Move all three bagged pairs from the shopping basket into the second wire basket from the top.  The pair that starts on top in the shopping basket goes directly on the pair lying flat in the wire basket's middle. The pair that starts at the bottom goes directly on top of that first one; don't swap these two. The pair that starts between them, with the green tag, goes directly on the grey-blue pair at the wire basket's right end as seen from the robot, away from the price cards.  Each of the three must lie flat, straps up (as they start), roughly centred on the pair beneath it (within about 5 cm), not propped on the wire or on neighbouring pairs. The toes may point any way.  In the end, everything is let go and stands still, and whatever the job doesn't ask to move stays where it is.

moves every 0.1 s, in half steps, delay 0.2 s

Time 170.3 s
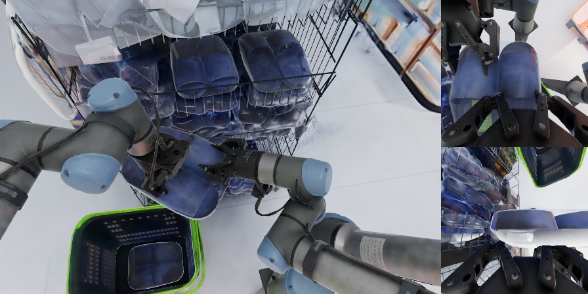C559 R488668344418541540456500410063 L469669323523597489456500410061

hold
R498500498 L502498500500500500523
L502498500500500500523
L502486500498500500523
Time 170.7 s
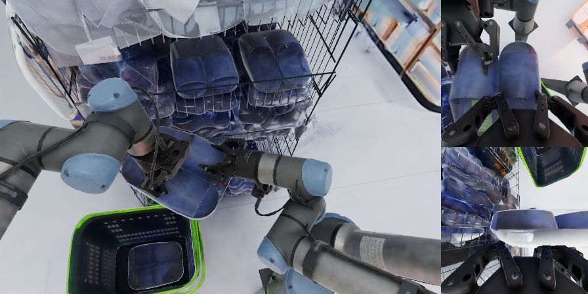C559 R488668344418541540456500410062 L469669323523597489456500410061

R500498500 L500476500498500500515
L500468500
R500496500 L500468500
L500466500
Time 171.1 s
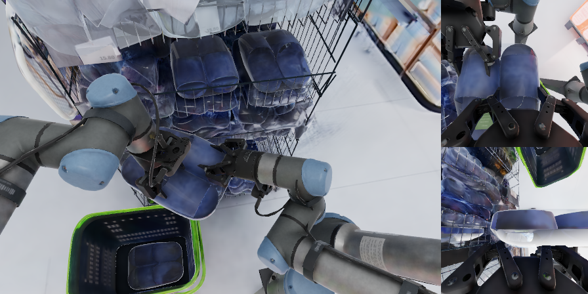C559 R487668344418541540456500410062 L469666323524596488456500410083

L500468500
R500496500 L500468500
R500496500 L500472502
R535472514500508500490 L494438497500502500500
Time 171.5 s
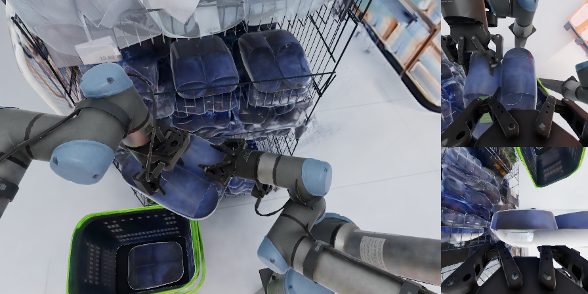C559 R487667344418541540456500410062 L469660323524596488456500410083

R571452528502516502490 L491404495500504500500
R596432539504522504490 L464390482500516500500
R594436539504522504490 L439406469500526500500
R594434537504522504490 L418418459500536500500
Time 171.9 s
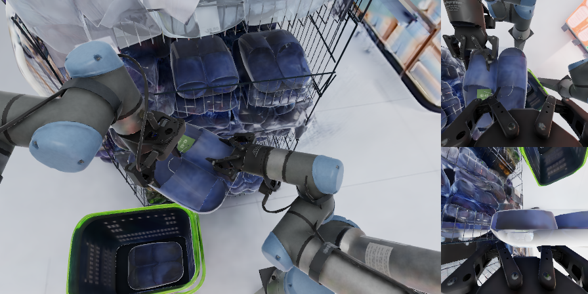C559 R495662347421540545450500413062 L468647322524596488454500411083

R596434537504522504490 L415420454502536500500
R596434537504520504490 L413422454500538500500
R596434537504520504490 L413422454500536500500
R594438539502522502490 L413422454500538500500
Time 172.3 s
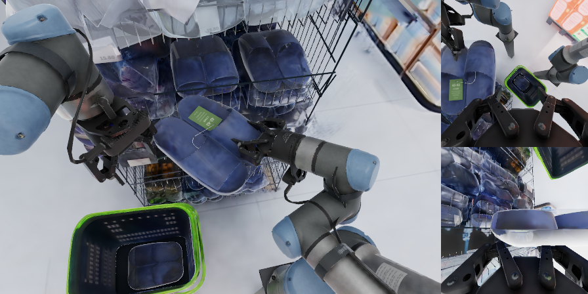C559 R513649354427537557439500421062 L454632315521596483436500423083

R594440539502522502490 L413424454500538502500
R558462525500514502490 L445452470500524502500
R525488511 L477480489500508500500
R498504500
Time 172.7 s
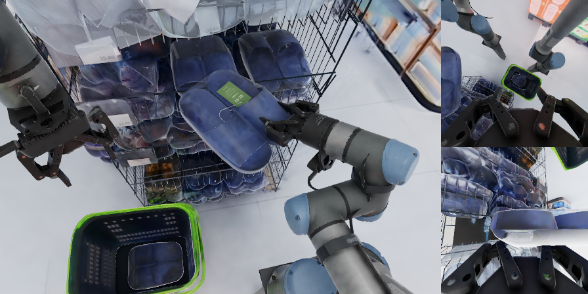C559 R530638361434534567429500430062 L438618306516596479420500440083

hold
hold
hold
R503498512500502500490
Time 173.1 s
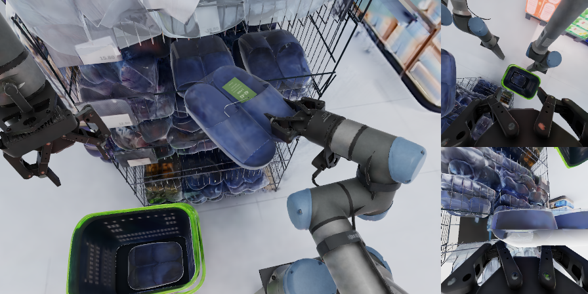C559 R532637361435534568428500431062 L437616306516596479419500441083

R511490547502510500490
R525478597504520500490
R540472645506530501490
R552474681508536501490
R564484702508542503490
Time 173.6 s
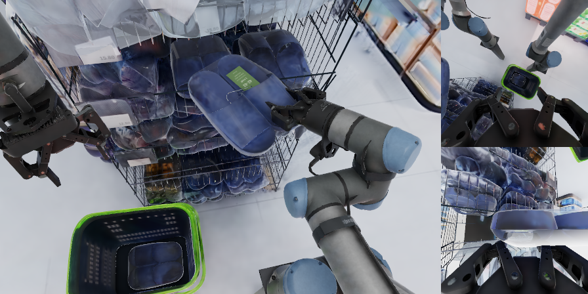C559 R534634373441533573423501437062 L437616306516596479419500441083

R575500710509544505490
R582514702509544507490
R582528684509540505490
R577536654508534505490
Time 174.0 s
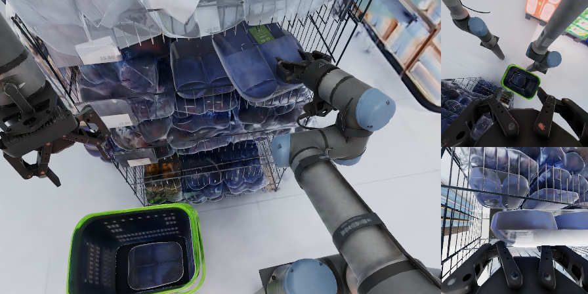C559 R546632409461527588409502459062 L437616306516596479419500441083

R563536616508526505490
R542526571506518505490
R519512532502508502490
R505502509
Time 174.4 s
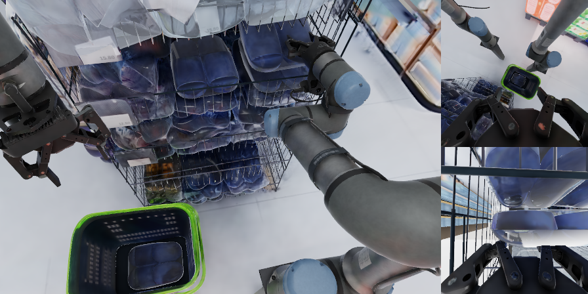C559 R559638436479522595402500479062 L437616306516596479419500441083

hold
hold
hold
R499516506492500499490
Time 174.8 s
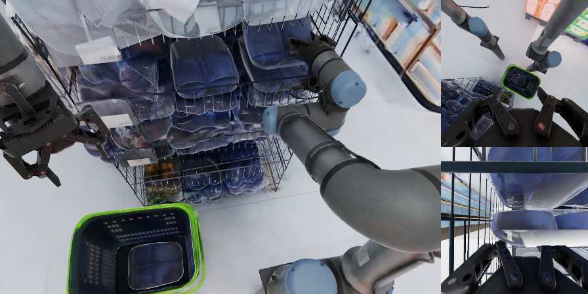C559 R561639438481521596402500481062 L437616306516596479419500441083

R498554516474500495490
R496588522461500492490
R496582516463500492490
R497544506480500496490
R500512502
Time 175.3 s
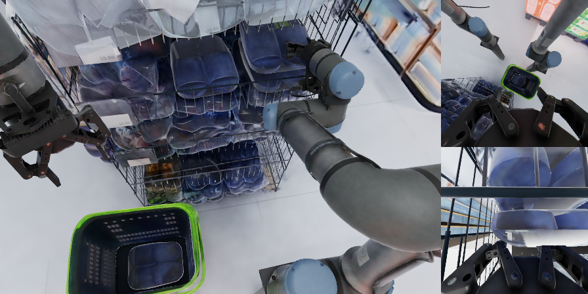C559 R560649441482537591402500481062 L437616306516596479419500441083

hold
hold
hold
R500500500500500500522
R500498500500500500522
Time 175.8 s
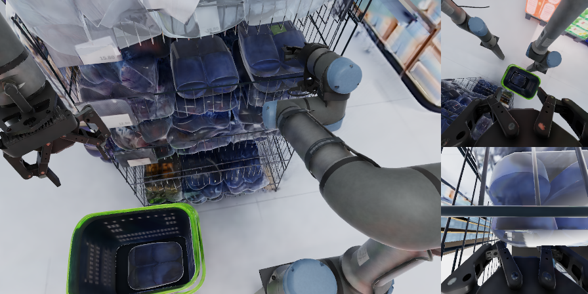C559 R560653441483542589402500481062 L437616306516596479419500441083

R500498500500500500522
R500498500500500500515
R506480468
R511460437
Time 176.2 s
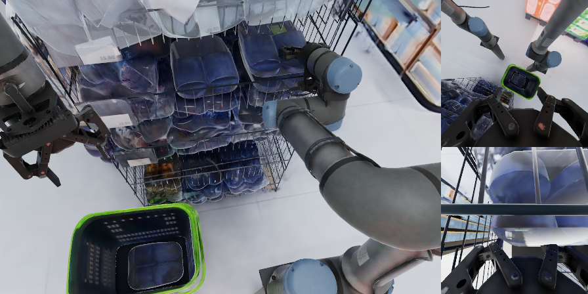C559 R560652441483542589402500481082 L437616306516596479419500441083

R516442413
R516442415
R516442415
R516444415
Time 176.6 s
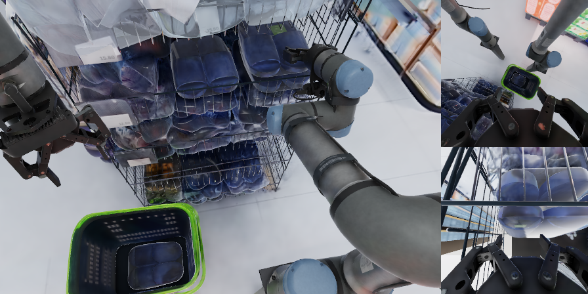C559 R562646431483543589402500481084 L437616306516596479419500441083

R516444413
R516444415
R510462445
R505484476
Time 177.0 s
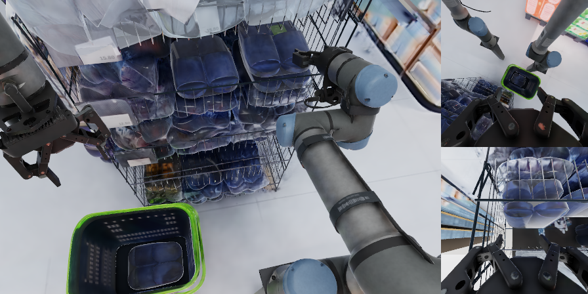C559 R565636415483542589402500481084 L437616306516596479419500441083

hold
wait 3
R481504494500496500500
R432518478500484500500
R362538452500468500500
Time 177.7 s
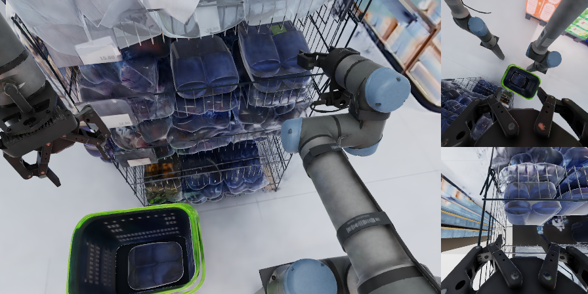C559 R565633410483542589402500481084 L437616306516596479419500441083

R306558420500452500500
R274574384502442500500
R267584349502434500500
R280590322502430500500
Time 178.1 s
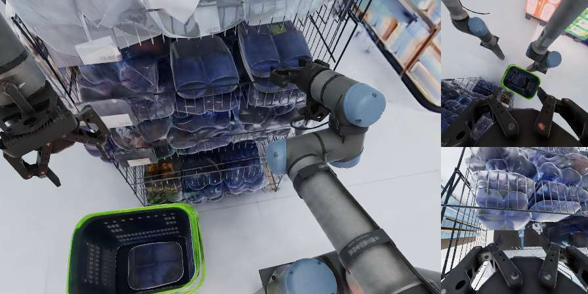C559 R539641400464543583408500460084 L437616306516596479419500441083

R308592307500430500500
R347588308500434502500
R387578324500444502500
R427560361502456500500
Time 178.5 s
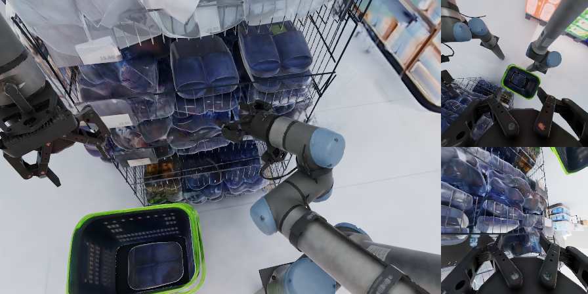C559 R500658368432542560434500425084 L437616306516596479419500441083

R460538411502472500500
R484514462500488500500
R495502489
R500498500
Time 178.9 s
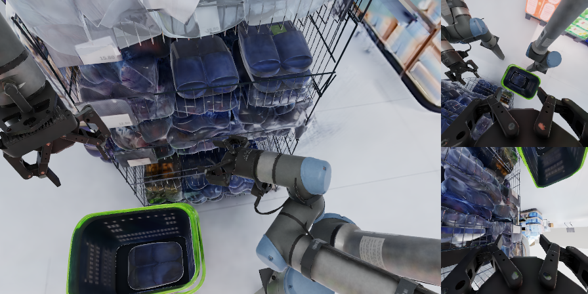C559 R487668345418542540456500410084 L437616306516596479419500441083

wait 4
L500506504500502500500
L494522515502508500500
L486546533502516500500
L478572550504524502500
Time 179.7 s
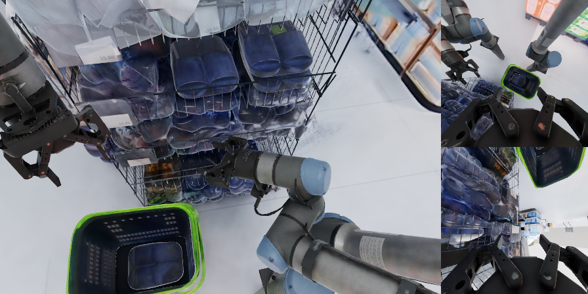C559 R487668344418542540456500410084 L437617306516596479419500442083

L473594561504530502500
L470618567504536500500
L466638569504542500500
L463658564504548500500
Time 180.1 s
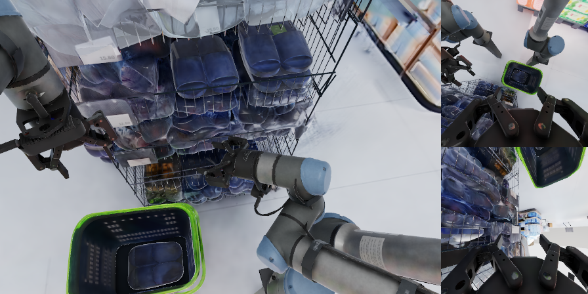C559 R487668344418542540456500410084 L433631315511597479411501455083

L462672554504552502500
L461684540502554502500
L461690524502554502500
L463692508500556502500
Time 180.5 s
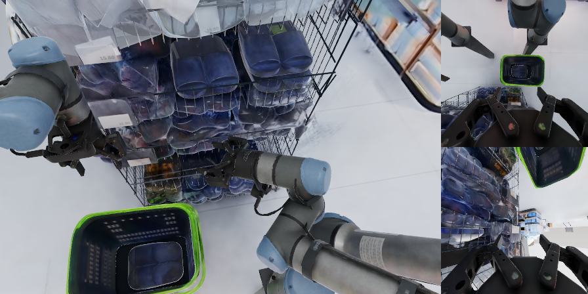C559 R487668344418542540456500410084 L426660327504598479401501484083

L465690490500556502500
L469682472498554502500
L473670457498552502500
L476654445496550502500
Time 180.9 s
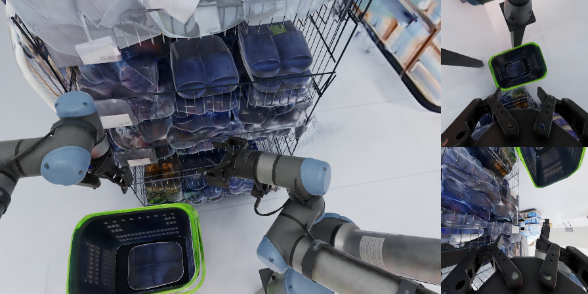C559 R487668344418542540456500410084 L419696327495598480402499520083

L479636439496546502500
L483616436494540501500
L487596438496534502500
L490576445496528502500
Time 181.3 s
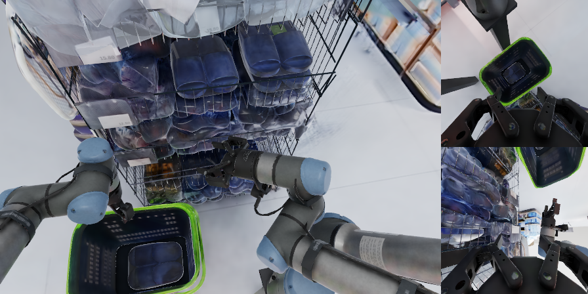C559 R487668344418542540456500410084 L415724317488597480413499549083

L493554459498522502500
L495532475498514502500
L499514490
L500504496
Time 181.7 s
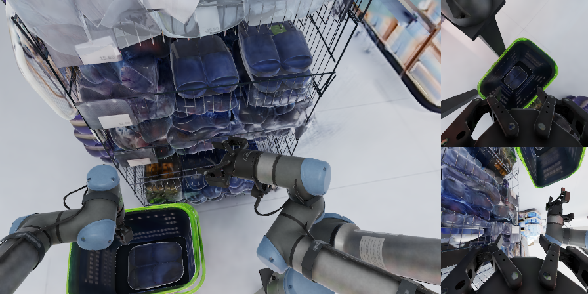C559 R487668344418542540456500410084 L413737308484597480423500563083

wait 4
L500504502
L499514510500504500500
L496530520500508498500
L493546529500512498500
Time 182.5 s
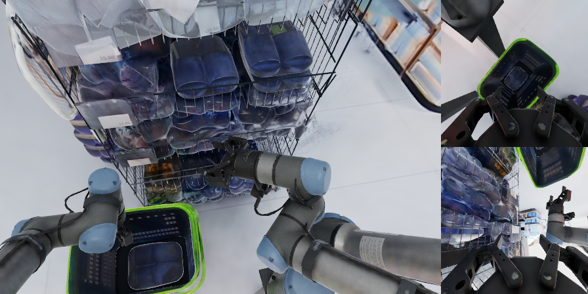C559 R487668344418542540456500410084 L413738308483597481424500565083

L492562535500516498500
L492576537500520500500
L492588537500524500500
L490598533500526500500
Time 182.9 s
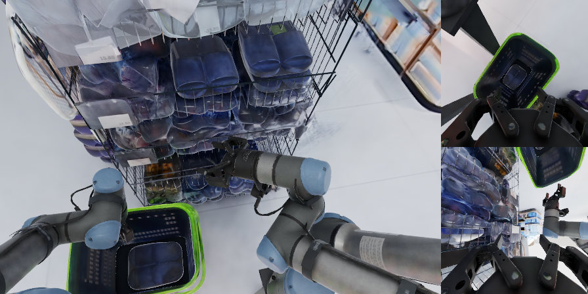C559 R487668344418542540456500410084 L411747313482597482430500571083

L491606529500528498500
L492612521500528498500
L493614511500530500500
L494616501500530500500
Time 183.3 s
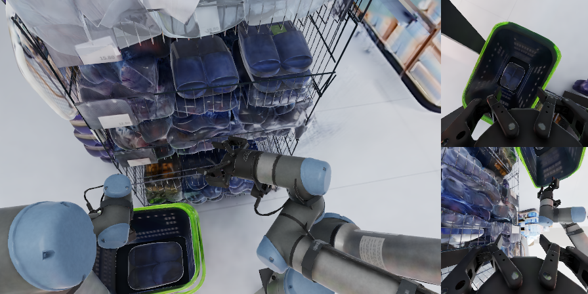C559 R487668344418542540456500410084 L410765319480597486442500582083

L497612490498530500500
L498608482498528500500
L499600474498528502500
L500590468500528502500
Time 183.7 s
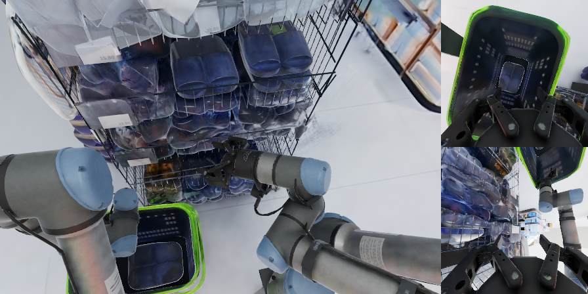C559 R487668344418542540456500410084 L409786320478597490459500591083

L502580462500526502500
L502568460500522502500
L502556462498518502500
L502542468498516500500
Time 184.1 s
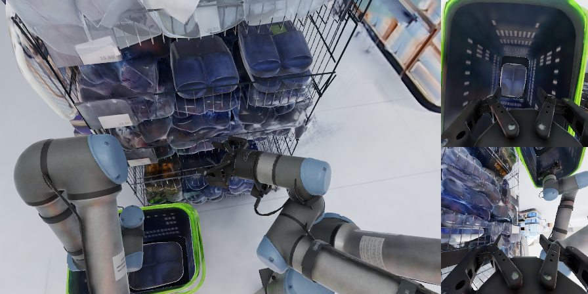C559 R487668344418542540456500410084 L409802314475597494475499597083

L501530476498512500500
L500520484500508500500
L501510492
L500504498
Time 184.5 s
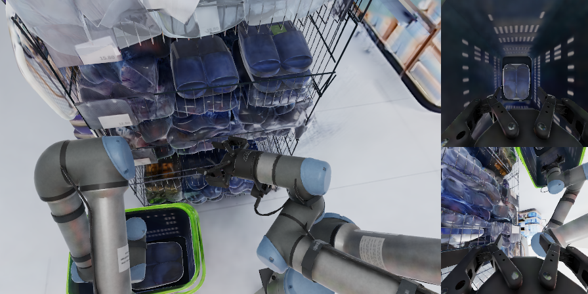C559 R487668344418542540456500410084 L409810309475597496484500599083

hold
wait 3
L499510506
L498540520
L496584538
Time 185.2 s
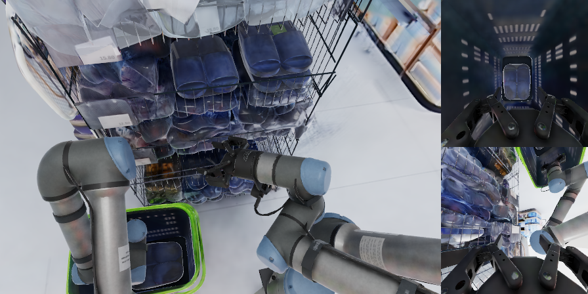C559 R487668344418542540456500410084 L409810308474597496485500599083

L492628549
L492660553
L493682547
L496694538
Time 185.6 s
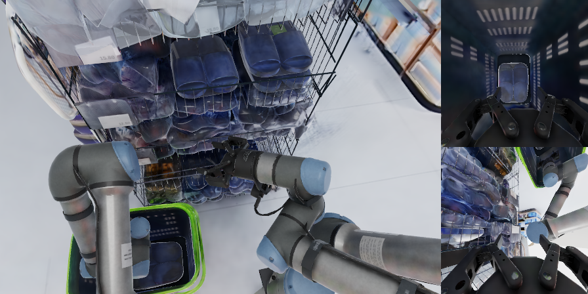C559 R487668344418542540456500410084 L408827316474597497485500599083

L498694522
L499682508
L500656496
L501622490
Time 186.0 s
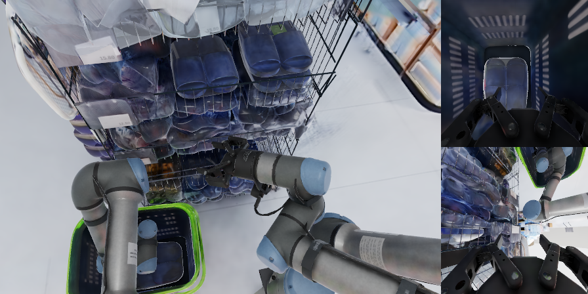C559 R487668344418542540456500410084 L407862323474597497485500599083

L501576490
L501534494
L500508496
hold
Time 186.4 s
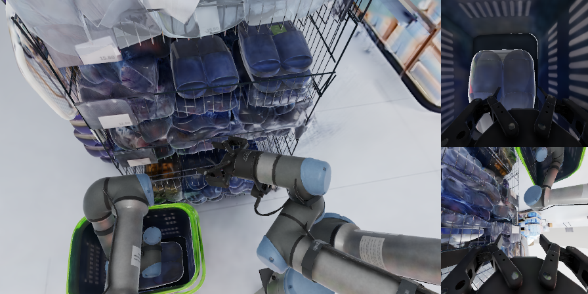C559 R487668344418542540456500410084 L407882322474597496485500599083

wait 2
L502528498
L506576501
L508594501
L506558499
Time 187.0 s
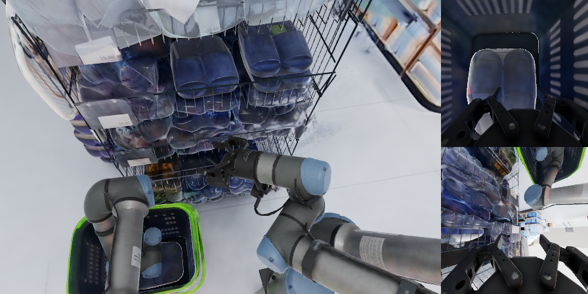C559 R487668344418542540456500410084 L407886322474597496485500599083

L502516498
hold
hold
hold
